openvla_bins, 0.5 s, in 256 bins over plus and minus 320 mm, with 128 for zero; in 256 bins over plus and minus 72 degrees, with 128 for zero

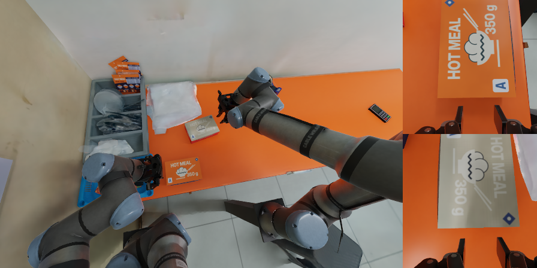R 107 -85 796, -40 47 78, -38 -87 33, 41. L -190 181 647, 26 31 91, 18 91 -36, 40. Camera 777, 9 -38 -92

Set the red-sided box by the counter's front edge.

128 128 128 128 128 128 118 130 106 133 128 124 124 118
